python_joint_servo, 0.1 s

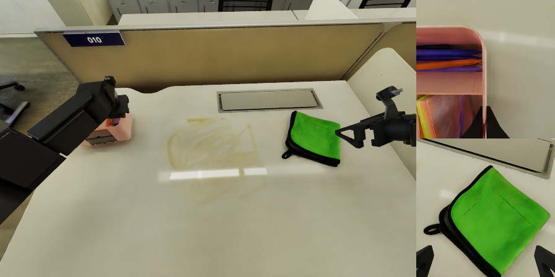R joints 6 73 16 -102 -67 4 35, 487 -416 177, 57 22 -79, 37 -93 0, 99. L joints 32 -41 -41 83 50 35 -71, 596 355 97, 28 8 -96, 19 -98 -3, 2. Torso joints 0. Base. Camera 217 24 581, 50 0 -87, 0 -100 0
right.servo_j([0.105, 1.279, 0.275, -1.783, -1.165, 0.077, 0.615])
right.gripper.move(0.099)
left.servo_j([0.552, -0.714, -0.712, 1.451, 0.867, 0.618, -1.242])
left.gripper.move(0.002)
torso.move(0.000)
base.move(0.000, 0.000, 0.000)

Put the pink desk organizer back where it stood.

right.gripper.move(0.100)
left.servo_j([0.595, -0.668, -0.736, 1.445, 0.826, 0.661, -1.263])
left.gripper.move(0.000)
base.move(0.000, 0.000, 0.003)
